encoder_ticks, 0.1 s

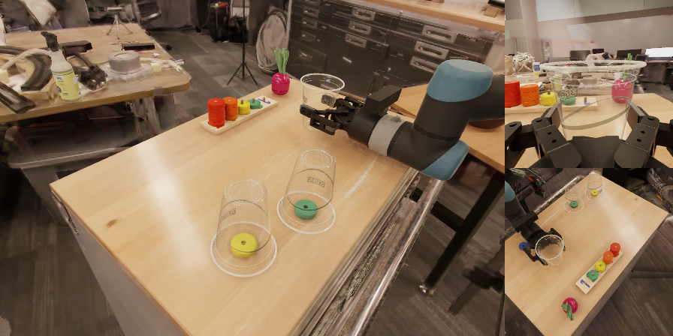R joints -216 -55 125 -70 58 -180, 632 -133 52, 100 -8 0, -8 -100 0, 74. Camera 332 437 349, 51 -60 -61, -75 -66 4
-410,1418,3469,1255,2712,-1,74

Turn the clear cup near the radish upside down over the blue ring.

-409,1416,3469,1257,2712,-1,74
